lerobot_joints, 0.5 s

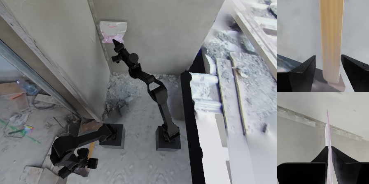R joints 34 130 93 63 -10 -108, 513 186 499, 64 63 43, -55 0 83, 3. L joints 134 126 39 -3 0 136, -173 369 22, 0 -1 -100, -5 -100 1, 43. Camera -175 0 1121, 47 3 -88, 5 -100 -1
{"right_j1.pos": 33.6, "right_j2.pos": 129.6, "right_j3.pos": 92.7, "right_j4.pos": 62.6, "right_j5.pos": -9.8, "right_j6.pos": -108.1, "right_grip.pos": 4, "left_j1.pos": 133.7, "left_j2.pos": 126.2, "left_j3.pos": 39.4, "left_j4.pos": -3.4, "left_j5.pos": -0.1, "left_j6.pos": 136.4, "left_grip.pos": 49}

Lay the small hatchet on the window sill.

{"right_j1.pos": 33.6, "right_j2.pos": 129.6, "right_j3.pos": 92.6, "right_j4.pos": 62.6, "right_j5.pos": -9.8, "right_j6.pos": -108.1, "right_grip.pos": 0, "left_j1.pos": 133.8, "left_j2.pos": 123.3, "left_j3.pos": 39.5, "left_j4.pos": -7.0, "left_j5.pos": -0.1, "left_j6.pos": 136.5, "left_grip.pos": 48}
